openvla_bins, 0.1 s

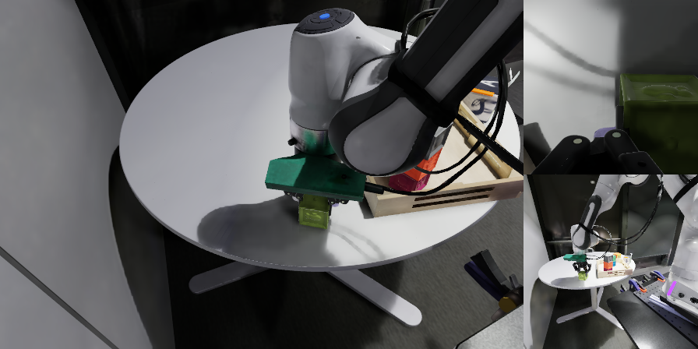R 101 60 649, 8 69 72, -96 -14 25, 48. Camera 547, -8 -69 -72

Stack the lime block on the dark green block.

129 117 121 128 126 126 23
